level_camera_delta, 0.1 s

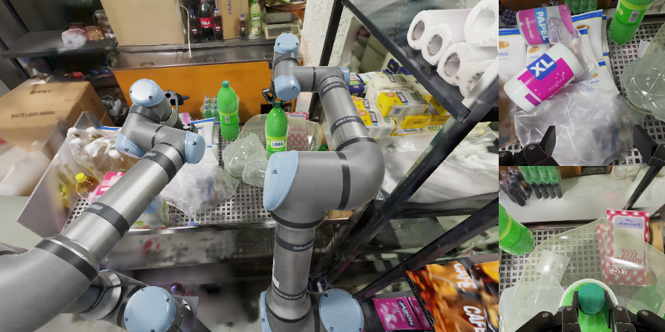R 110 610 868, 0 94 34, 100 0 1, 30. L -266 617 668, 0 91 42, 100 0 -1, 87. Camera 940, -1 76 65, 100 2 0

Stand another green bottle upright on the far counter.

R500484486501499500470 L500500500500500500501
